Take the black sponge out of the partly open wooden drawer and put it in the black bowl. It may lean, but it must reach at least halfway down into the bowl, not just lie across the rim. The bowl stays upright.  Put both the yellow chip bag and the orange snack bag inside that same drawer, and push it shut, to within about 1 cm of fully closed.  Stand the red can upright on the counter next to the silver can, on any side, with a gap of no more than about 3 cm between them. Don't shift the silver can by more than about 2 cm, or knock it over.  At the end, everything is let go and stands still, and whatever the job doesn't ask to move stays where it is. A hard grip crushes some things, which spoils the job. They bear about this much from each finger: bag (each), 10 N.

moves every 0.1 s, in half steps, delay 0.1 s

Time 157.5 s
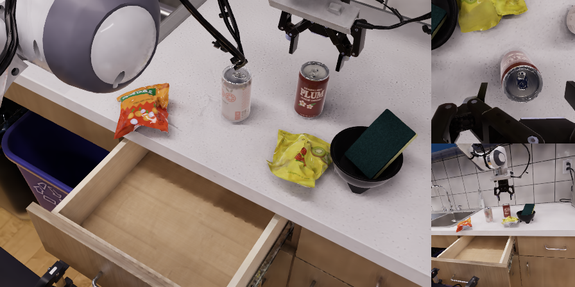C549 R540660437499600499414500552087e458569353

R506590514
R502556513
R501528511
R499506510
R499496510
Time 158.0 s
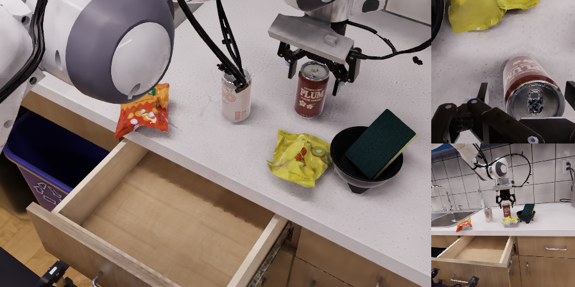C549 R541674437499600497414501552087e460575356

R499496510
R499496510
R496498507
R493498505
R493500502
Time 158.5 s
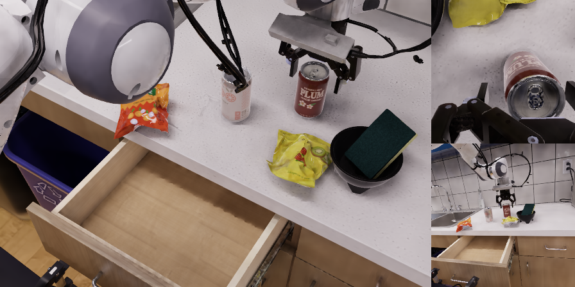C549 R542674438501600499414501551087e460575356

R493500499
R493500496
R493500496
R496498496
R497496497
